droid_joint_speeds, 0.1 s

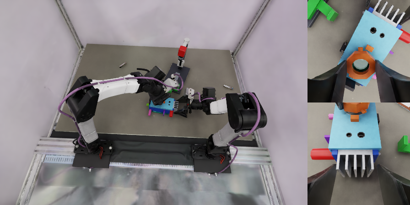R joints 6 90 22 21 -67 -46, 245 -130 48, 16 95 -28, 99 -16 0, 71. L joints -50 102 74 -29 10 16, 260 -28 101, 21 -52 -83, -93 -36 -1, 49. Camera -192 -1 869, 49 1 -87, 4 -100 2

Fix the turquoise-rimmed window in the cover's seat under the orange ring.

[0.00, 0.00, -0.01, 0.00, -0.01, 0.01, 0.60, 0.02, -0.01, -0.08, 0.10, 0.04, -0.03, 0.61]
